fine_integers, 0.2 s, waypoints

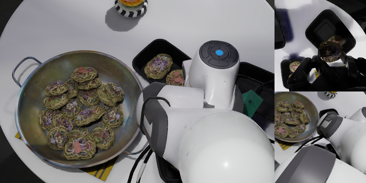R 412 -348 132, 0 0 -100, -36 93 0, 58. Camera 141 -13 1105, 40 -25 -88, -53 -85 0
41214,-34785,13164,5720,-30840,6,5810

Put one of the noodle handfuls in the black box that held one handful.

39728,-35627,12166,5906,-30793,-30,1852
